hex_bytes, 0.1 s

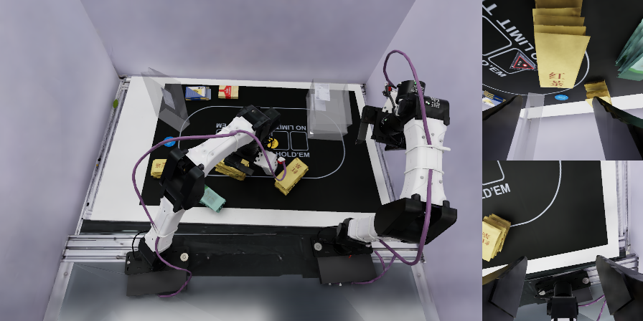R 421 681 438, 9 91 40, 97 1 -23, 86. L -5 794 458, -14 98 11, -43 4 -90, 86. Camera 933, 2 88 48, 100 -2 0

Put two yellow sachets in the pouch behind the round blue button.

8008008008008008000007FF7F87FB7FA7FD7FC000
